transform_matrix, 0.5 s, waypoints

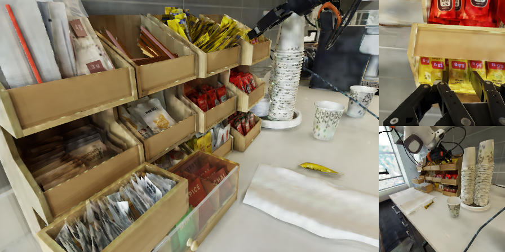R 688 -162 336, 81 0 -58, -6 100 -8, 40. Camera 410 501 375, 56 -71 -42, -79 -61 -2
matrix: -0.582 -0.057 0.812 0.688 -0.100 0.995 -0.002 -0.162 -0.807 -0.082 -0.584 0.336; gripper: 0.040

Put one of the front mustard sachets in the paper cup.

matrix: -0.582 -0.057 0.811 0.687 -0.100 0.995 -0.002 -0.162 -0.807 -0.082 -0.585 0.337; gripper: 0.030
